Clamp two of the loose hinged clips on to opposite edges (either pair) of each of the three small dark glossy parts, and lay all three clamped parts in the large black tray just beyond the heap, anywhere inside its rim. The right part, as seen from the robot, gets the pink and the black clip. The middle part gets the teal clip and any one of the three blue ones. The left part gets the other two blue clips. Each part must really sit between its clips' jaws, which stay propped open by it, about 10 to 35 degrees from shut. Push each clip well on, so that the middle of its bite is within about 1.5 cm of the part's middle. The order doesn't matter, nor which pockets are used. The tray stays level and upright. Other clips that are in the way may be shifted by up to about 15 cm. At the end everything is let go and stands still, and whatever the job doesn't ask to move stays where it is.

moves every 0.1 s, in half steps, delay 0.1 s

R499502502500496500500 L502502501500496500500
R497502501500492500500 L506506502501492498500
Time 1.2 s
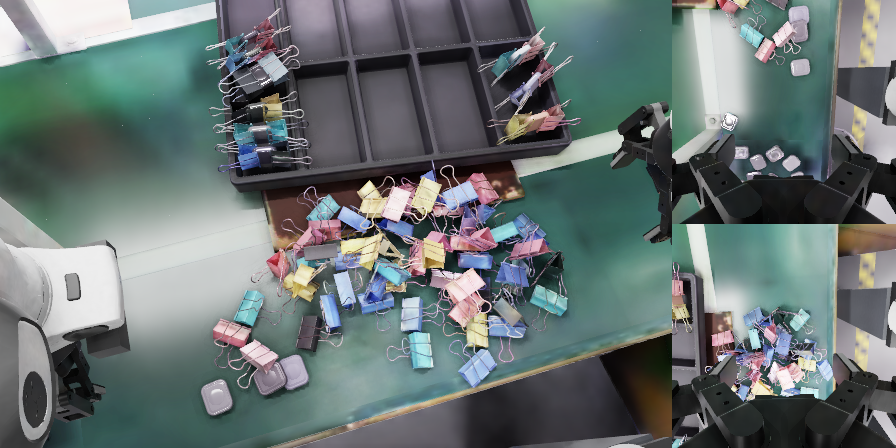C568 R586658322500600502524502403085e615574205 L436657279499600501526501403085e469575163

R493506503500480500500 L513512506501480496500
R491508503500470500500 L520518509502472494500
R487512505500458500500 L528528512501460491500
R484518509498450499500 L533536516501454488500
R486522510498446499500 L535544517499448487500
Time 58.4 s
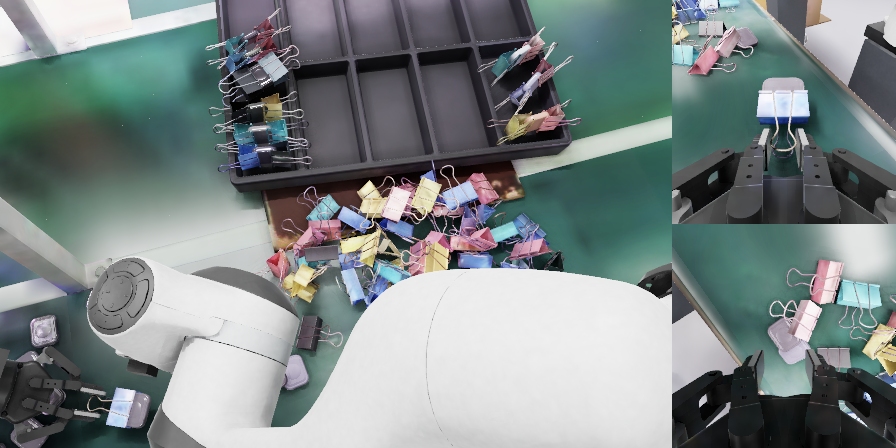C568 R474707282520598496516501599038e559583255 L413726271580559489485502401022e418590239

R567492529501492498500
R572492533499490497500
R583492535499490497500
R562492530499492497500
R567492534501492498500
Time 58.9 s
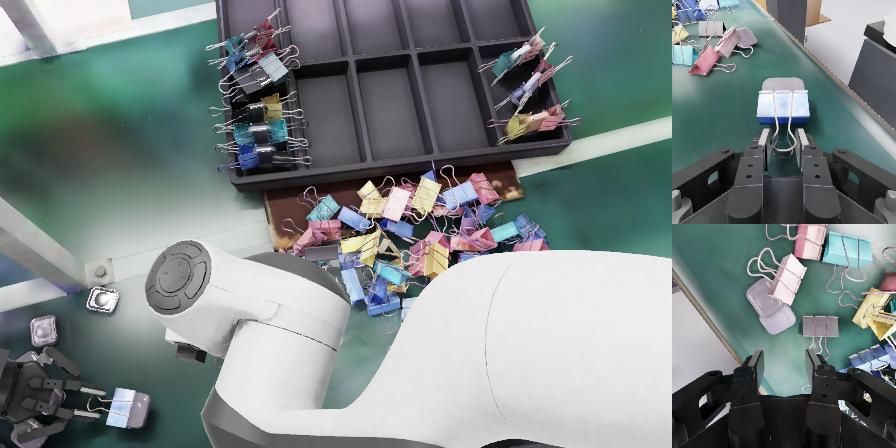C568 R488707286523597496515501599038e566578255 L413726271580559489484502401022e418590239

R568492535501492498500
R580492539499492497500
R560492532498492499500
R564490534498492499500
R568490535499492497500
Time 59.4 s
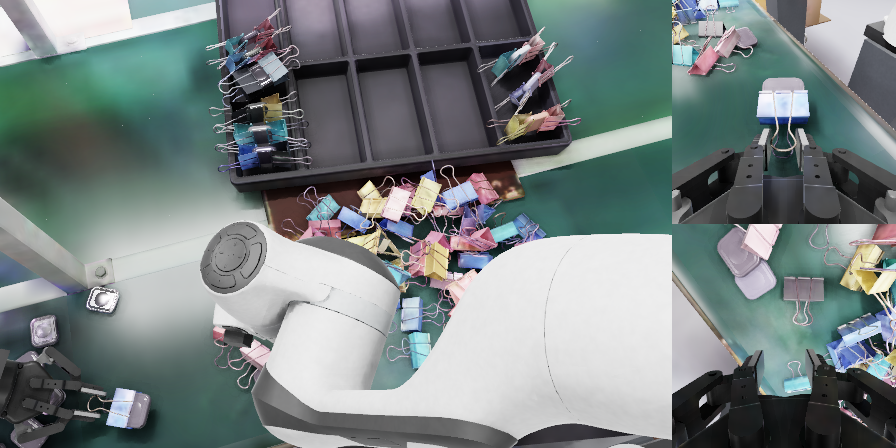C568 R501707290525597496515501599038e573574254 L413727271580558489484502401022e418590239

R580490539499492497500
R560492532500492500500
R564490534500492500500
R567490537501492498500
R578490539499492497500
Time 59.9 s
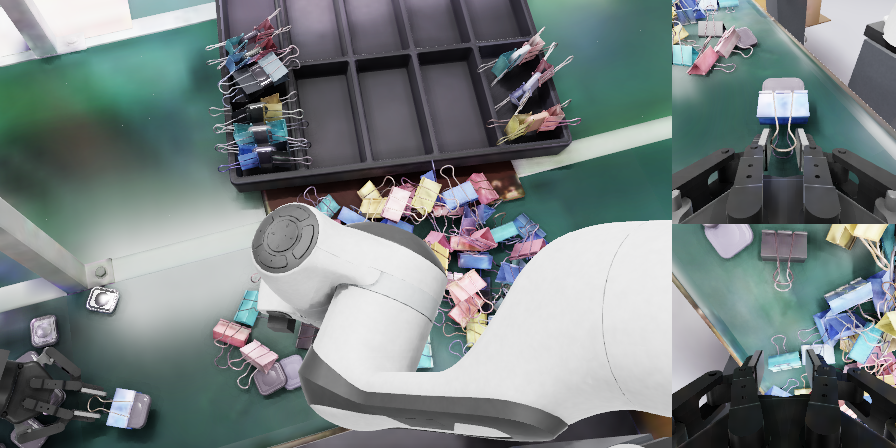C568 R514707295528596496514500599038e579572254 L413727271580558489484502401022e418590239

R558490533498492499500
R561498535498492499500
R561504535499492497500
R561508535499492497500
R546506529498492499500
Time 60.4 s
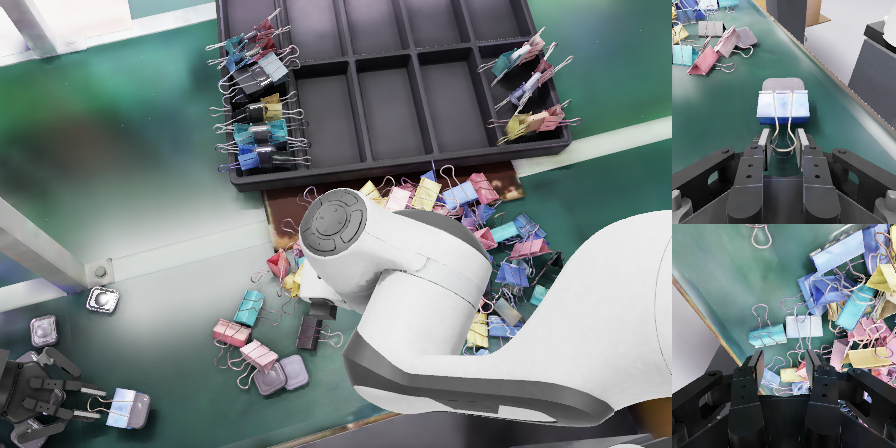C568 R527708299531595496513500599038e584570253 L413727271580558489484502401022e418590239

R537508528500492500500
R528510527500492500500
R523512526500492500500
R519512525500494500500
R515510525500494500500
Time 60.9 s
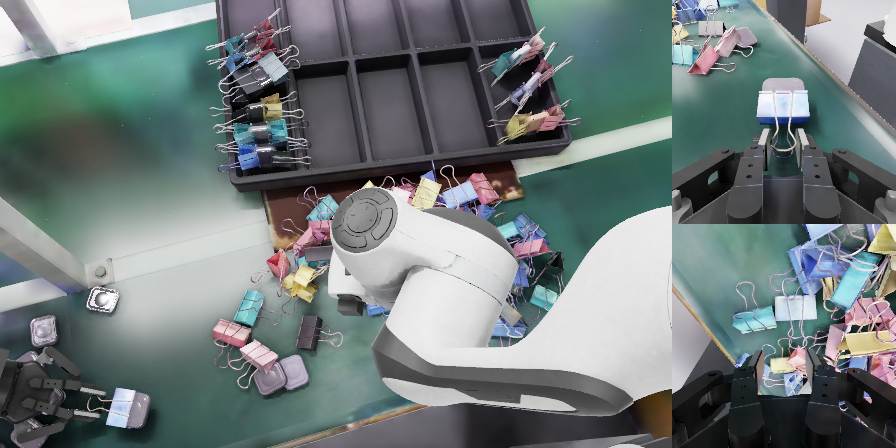C568 R534711301532595496512500599038e586570254 L413727271580558489484502401022e418590239

R508506523500494500500
R504506522498494499500
R501510523498494499500
R500514524498494499500
R502518526498494499500
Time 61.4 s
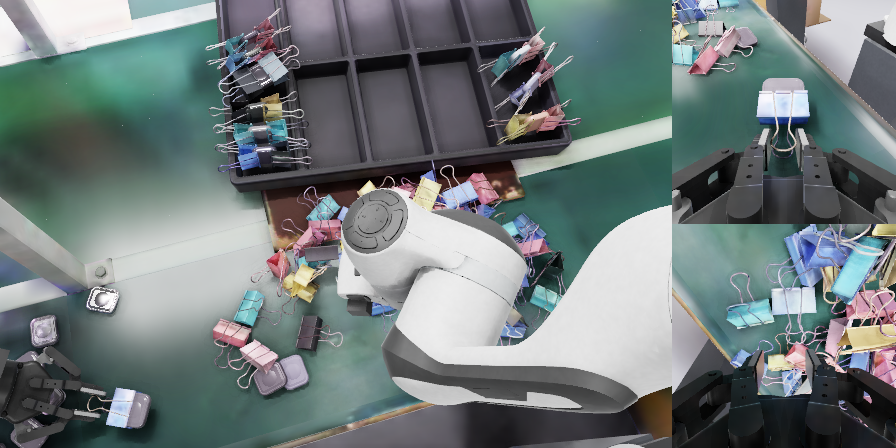C568 R537712301532595496512500599038e586570254 L413727271580558489484502401022e418590239

R500516524500494500500
R497512525500494500500
R494506523500494500500
R494502523498494499500
R493502524498494499500
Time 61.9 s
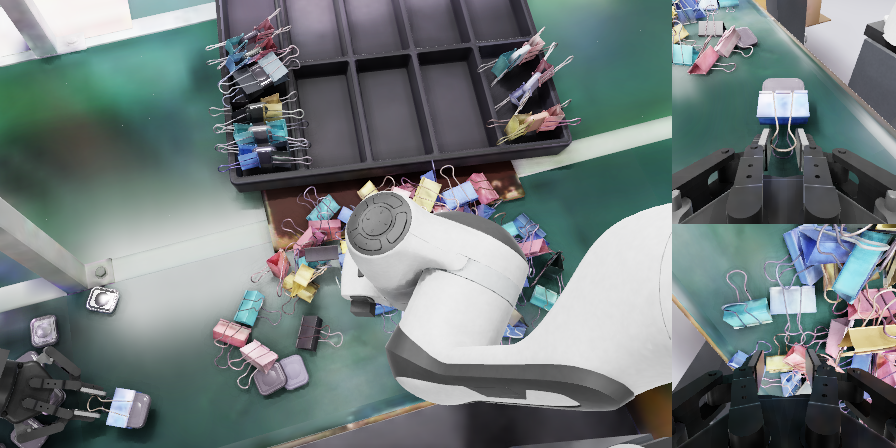C568 R538714301532595496512500599038e585570255 L413727271580558489484502401022e418590239

R493502524498494499500
R491502523
R490502518
R490502510
R495502504
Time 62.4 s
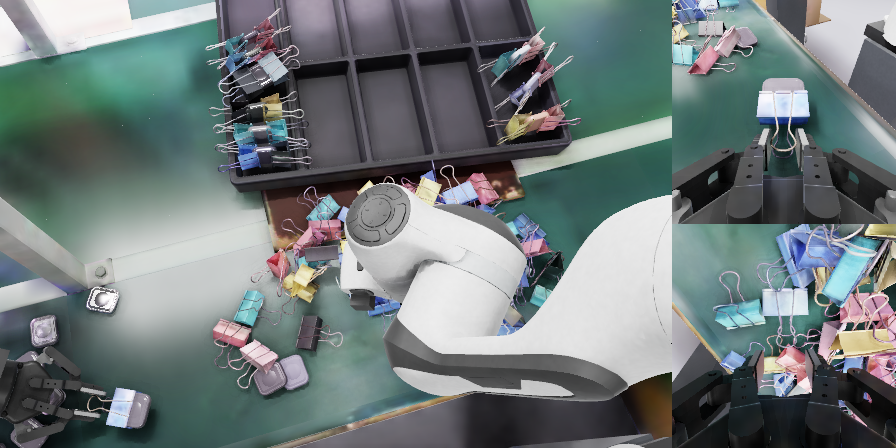C568 R537714304532595496510501600038e584571256 L413727271580558489484502401022e418590239

hold
R501498496
R501496496
R501496496
R501496496
R502496497
R502496497
R502496497
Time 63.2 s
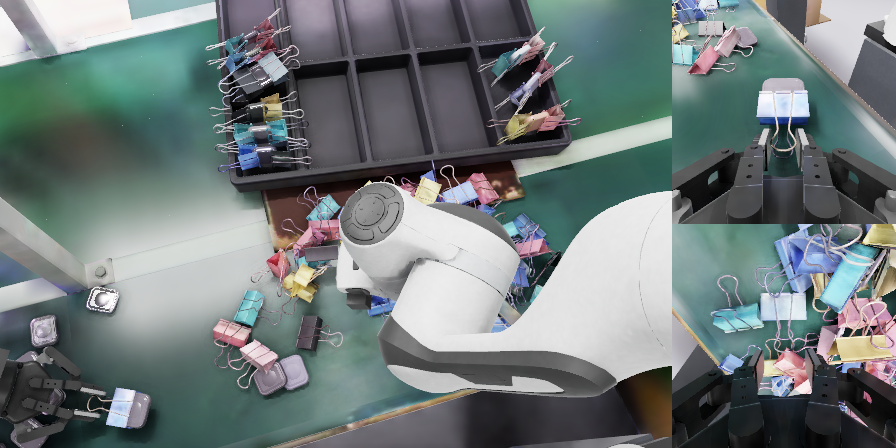C568 R536715304533594496509501600038e583571257 L413727271580558489484502401022e418590239

R501496498
R501496498
R501496498
R501496498
hold
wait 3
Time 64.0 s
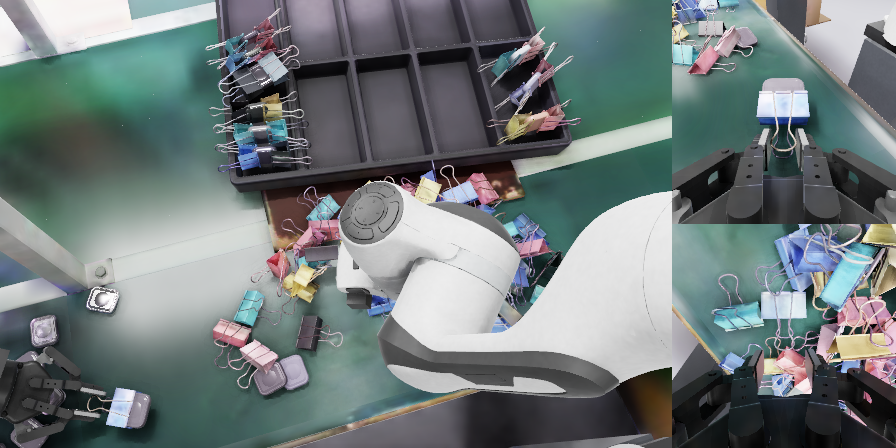C568 R536714304533594496509501600038e583571256 L413727271580558489484502401022e418590239

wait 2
R501508498502500501500 L502498501499500502490
R501514498503500502500 L502498501500500507490
R501528498505498503500 L502498501501500516490
R502536501505498503500 L502498501502500521490
R502538501505498503500 L504496501503500524490
R501540503 L506496499503500527490
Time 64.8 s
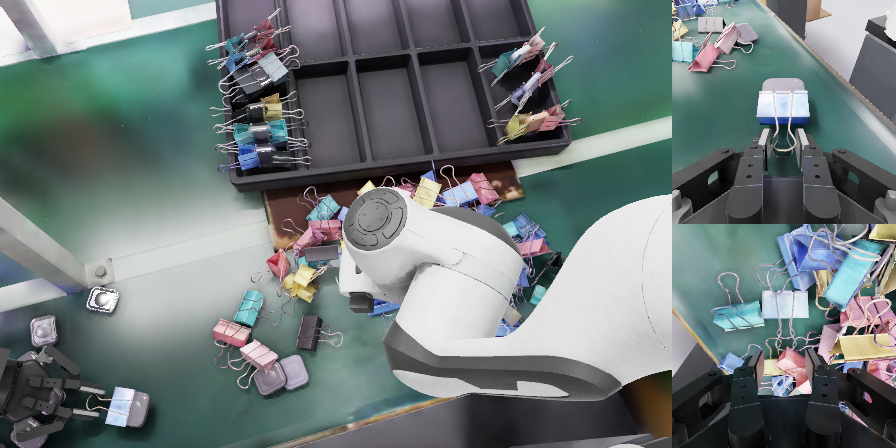C568 R537716304533595497508500600038e583571257 L412727272578562489484503401022e419588238

R499538504 L508494496502500528490
R498536506505500503500 L507494493501500530490
R497536508505500503500 L508494491501498530490
R500534507 L508492491502500533490
R501536506 L510492490502500536490
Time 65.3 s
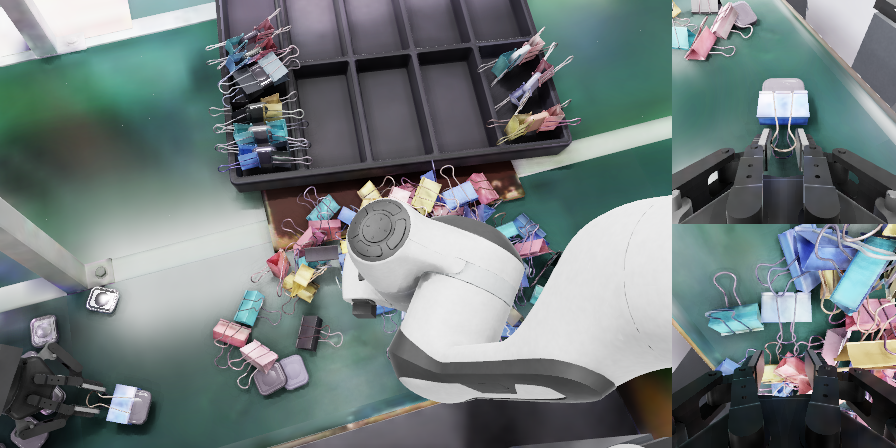C568 R538719303532595498507499600038e581572258 L412727273568573491483504401022e425583235

R501534506 L508490488500500532490
R499532504 L509490487501500527490
R499530504 L507490486499500519490
R499528504 L506490485498500513490
R497522505 L506492485496500509490
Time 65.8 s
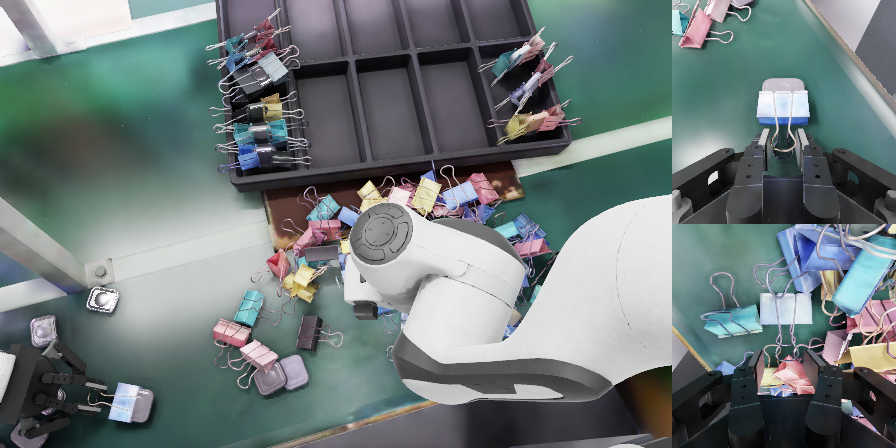C568 R538721303532595499507499600038e580572258 L413727273559581493483504402022e430579232

R495518507 L505492486497500508490
R497514505 L505494486497500508490
R499510504 L505494489498500506490
R499504504 L506494492
L503494495
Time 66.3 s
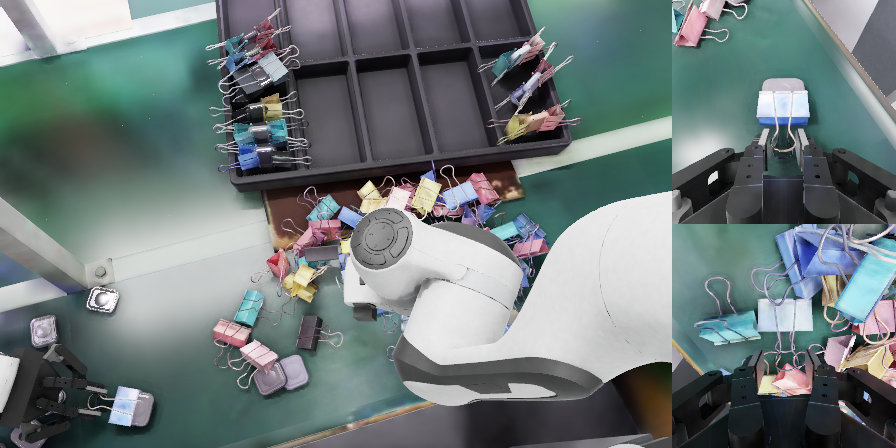C568 R538724304531595499507498600038e579573260 L413726272556582492483502401022e432578231

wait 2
L497502501
L497504501
L497504501
L497504501
L497504501
L497504501
L499504502
L499504502
L499504502
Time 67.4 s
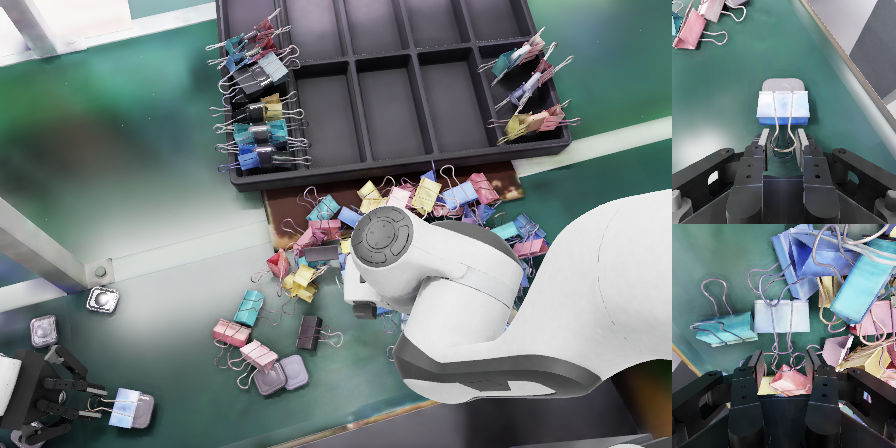C568 R538724304531595500508498600038e578573260 L414725271556583492483502401022e433577230

L499504502
L498504503
L498502503
L498502503
L498500503
L498500503
hold
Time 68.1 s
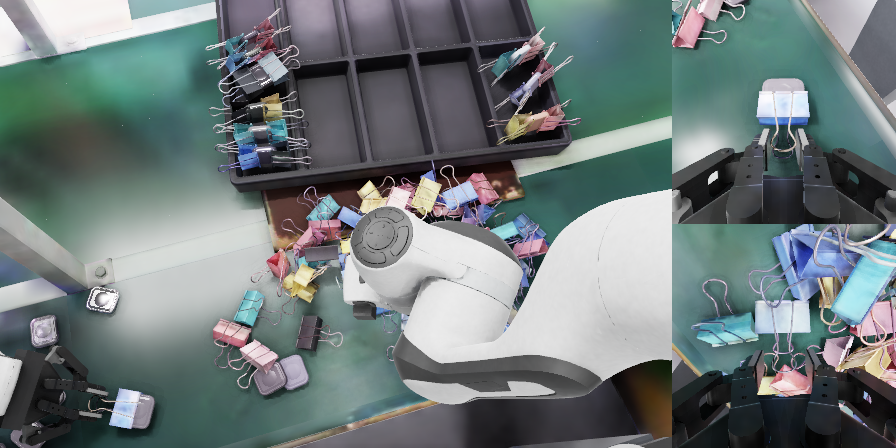C568 R538724304531595500508498600038e578573260 L413726271556583492483502401022e432577230

hold
R501500498500500500462
R502500497501500498462
R502500497501500498465
R502500497500500500474
